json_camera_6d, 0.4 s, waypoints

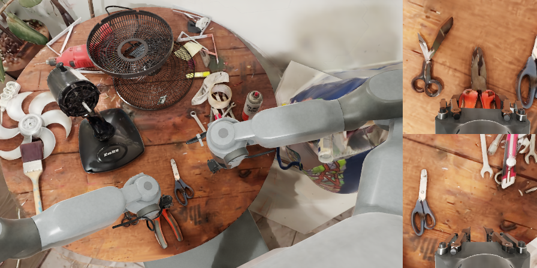R 64 118 1003, 0 36 93, 91 -39 15, 26. L -141 259 1039, 0 36 93, 89 -43 17, 62. Camera 1075, 0 -37 -93
{"right": {"position": [0.064, 0.118, 1.003], "rotation": [-0.413, -0.848, 0.331, 0.911, -0.385, 0.149], "gripper": 0.026}, "left": {"position": [-0.141, 0.259, 1.039], "rotation": [-0.461, -0.826, 0.324, 0.887, -0.430, 0.166], "gripper": 0.062}}

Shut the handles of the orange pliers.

{"right": {"position": [0.064, 0.117, 1.003], "rotation": [-0.413, -0.849, 0.331, 0.911, -0.385, 0.149], "gripper": 0.025}, "left": {"position": [-0.143, 0.259, 1.037], "rotation": [-0.461, -0.827, 0.323, 0.887, -0.429, 0.169], "gripper": 0.020}}
